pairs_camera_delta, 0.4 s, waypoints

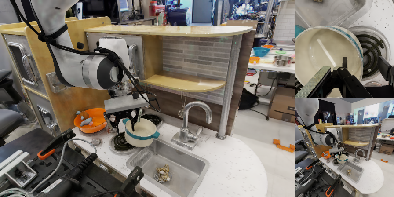R -85 123 686, 6 88 47, -95 19 -23, 53. Camera 502, -6 -88 -47

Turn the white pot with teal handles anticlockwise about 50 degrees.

position x=+1 y=+4 z=+5 grip=-20
